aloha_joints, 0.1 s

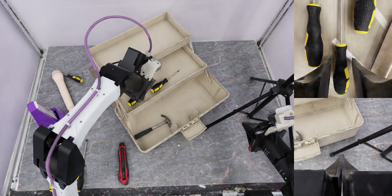R joints 0 28 40 -31 -12 -4, 229 -265 246, 92 22 -31, 23 -97 0, 0. L joints -30 115 104 -52 6 12, 398 63 143, 34 -33 -88, -68 -73 1, 31. Camera 28 37 842, 45 0 -89, -3 -100 -1
[-0.527, 2.001, 1.822, -0.907, 0.103, 0.203, 0.35, 0.004, 0.484, 0.706, -0.542, -0.212, -0.066, 0.00]

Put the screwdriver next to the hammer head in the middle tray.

[-0.527, 1.989, 1.818, -0.903, 0.103, 0.206, 0.37, 0.004, 0.484, 0.706, -0.542, -0.212, -0.066, 0.00]
